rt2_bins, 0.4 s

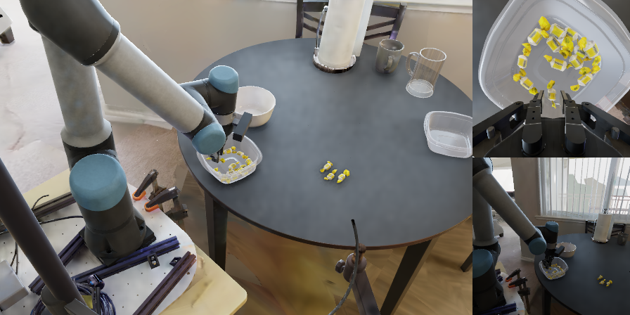R 374 25 37, -1 11 -99, -90 -44 -4, 26. Camera -208 -646 916, 49 50 -71, 71 -70 0

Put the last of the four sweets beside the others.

0 128 128 128 128 128 128 175
